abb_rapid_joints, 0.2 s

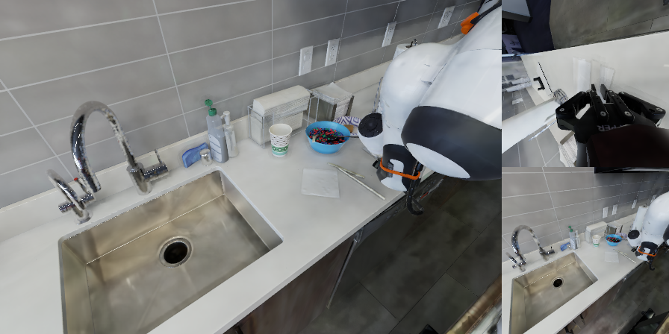R joints 46 54 -58 -134 -14 174 18, 503 -261 37, 7 -71 -70, 3 71 -71, 20. Camera 167 505 623, 66 -36 -66, -51 -86 -5
MoveAbsJ [45.6,54.1,-58.3,-134.2,-14.1,173.7,17.6], vmax, fine, tool0;
g_MoveTo 19.9;

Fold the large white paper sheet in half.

MoveAbsJ [46.6,53.5,-58.8,-134.8,-14.1,173.3,17.5], vmax, fine, tool0;
g_MoveTo 36.2;
